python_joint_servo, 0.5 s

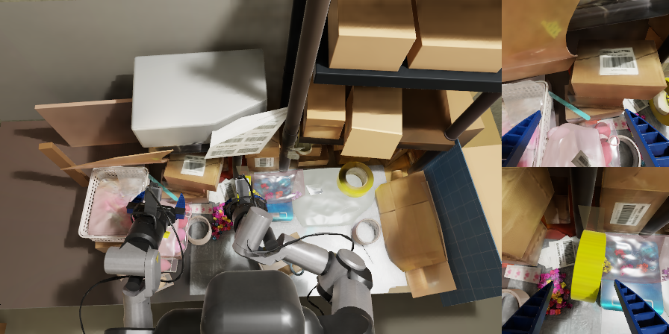R joints -43 -21 48 -106 172 -88 147, 447 -16 157, 61 8 -79, 12 -99 0, 74. L joints -3 10 6 -138 -167 -80 -85, 437 226 254, 81 -10 -58, -14 -99 -3, 102. Camera 47 -25 1369, 39 -2 -92, -4 -100 0
right.servo_j([-0.754, -0.359, 0.838, -1.850, 2.997, -1.543, 2.559])
right.gripper.move(0.074)
left.servo_j([-0.058, 0.171, 0.101, -2.416, -2.908, -1.391, -1.484])
left.gripper.move(0.102)

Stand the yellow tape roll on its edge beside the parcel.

right.servo_j([-0.785, -0.246, 0.837, -1.617, 3.091, -1.505, 2.676])
right.gripper.move(0.075)
